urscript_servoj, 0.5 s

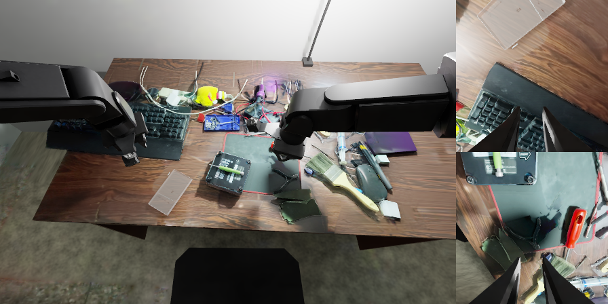R joints -70 33 105 -100 -68 -2 68, 479 -110 133, -1 1 -100, 95 -31 -1, 25. L joints 79 -48 -113 97 -33 -56 14, 509 285 125, 6 -2 -100, -42 91 -4, 25. Torso joints 20. Base. Camera 218 27 603, 49 2 -87, 1 -100 -1
servoj([-1.2168, 0.5694, 1.8397, -1.7510, -1.1934, -0.0411, 1.1820]) # right
rq_move(192) # right
servoj([1.3713, -0.8318, -1.9700, 1.6922, -0.5683, -0.9789, 0.2521]) # left
rq_move(190) # left
set_torso([0.020])
set_base([0.000, 0.000, 0.0000])

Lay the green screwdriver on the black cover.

servoj([-1.2204, 0.5779, 1.8411, -1.7561, -1.1934, -0.0402, 1.1820]) # right
rq_move(189) # right
rq_move(189) # left
